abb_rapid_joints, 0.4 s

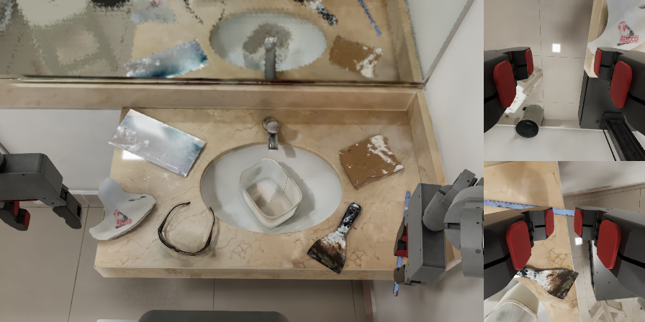R joints 53 105 64 113 34 39 59, 309 -425 60, 1 -11 -99, -99 16 -3, 45. L joints -148 -61 127 -112 -72 132 -66, 384 436 130, 0 1 -100, 0 -100 -1, 106. Camera -12 -25 1155, 48 0 -88, 1 -100 1
T_ROB_R: MoveAbsJ [53.0,105.4,64.2,112.9,34.0,39.3,58.9], vmax, fine, tool0;
T_ROB_R: g_MoveTo 44.6;
T_ROB_L: MoveAbsJ [-148.0,-60.5,126.8,-112.2,-71.7,131.9,-65.6], vmax, fine, tool0;
T_ROB_L: g_MoveTo 106.0;

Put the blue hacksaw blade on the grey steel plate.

T_ROB_R: MoveAbsJ [48.6,115.8,75.5,97.3,11.4,50.7,73.6], vmax, fine, tool0;
T_ROB_R: g_MoveTo 66.4;
